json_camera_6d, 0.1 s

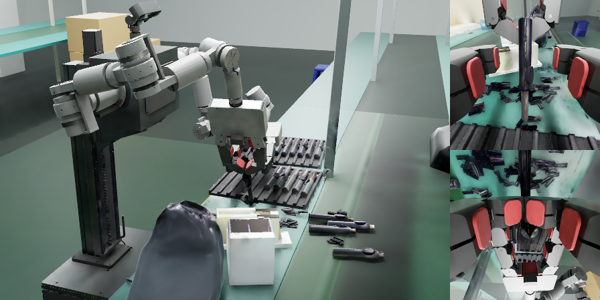R 68 74 1808, 12 75 65, -96 -8 26, 2. L 77 57 1859, -22 52 -83, -96 1 26, 106. Camera 852, 0 -94 -34
{"right": {"position": [0.068, 0.074, 1.808], "rotation": [-0.245, 0.656, -0.714, -0.962, -0.075, 0.261], "gripper": 0.002}, "left": {"position": [0.077, 0.057, 1.859], "rotation": [-0.149, -0.857, -0.494, -0.964, 0.015, 0.264], "gripper": 0.106}}

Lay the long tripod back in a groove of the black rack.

{"right": {"position": [0.068, 0.074, 1.808], "rotation": [-0.245, 0.657, -0.713, -0.962, -0.075, 0.262], "gripper": 0.000}, "left": {"position": [0.078, 0.060, 1.860], "rotation": [-0.143, -0.864, -0.482, -0.965, 0.014, 0.262], "gripper": 0.106}}
